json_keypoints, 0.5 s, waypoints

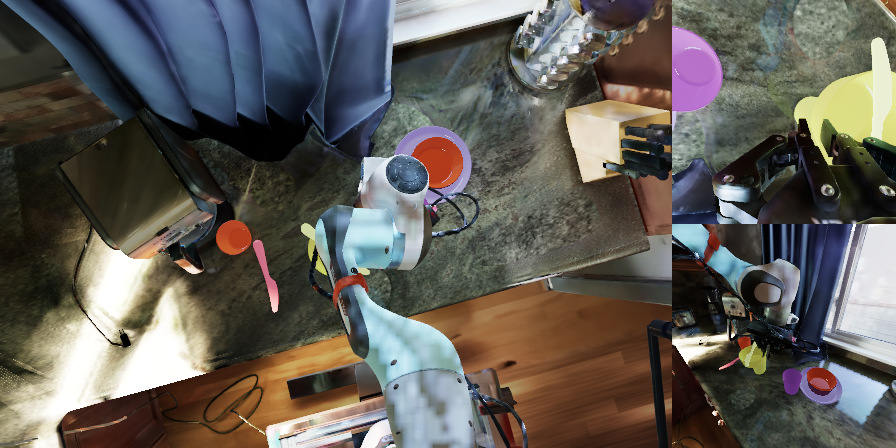R 522 -39 128, -13 22 -97, -48 84 26, 19. Camera 461 27 1300, 7 -2 -100, -24 -97 0
{"arm": {"points": [537.5, -66.1, 243.9, 531.2, -55.5, 122.9, 512.5, -22.8, 133.1]}}

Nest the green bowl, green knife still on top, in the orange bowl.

{"arm": {"points": [536.0, -62.5, 244.1, 525.3, -43.8, 125.6, 515.8, -27.0, 130.8]}}
